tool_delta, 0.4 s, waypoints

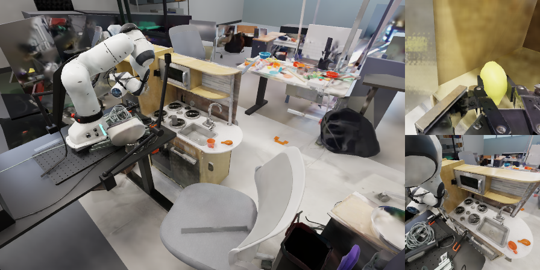R -581 678 1606, -7 19 98, 99 -10 9, 34. Camera 903, 0 60 80, 100 -1 0

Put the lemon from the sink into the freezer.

R493506527491502510466
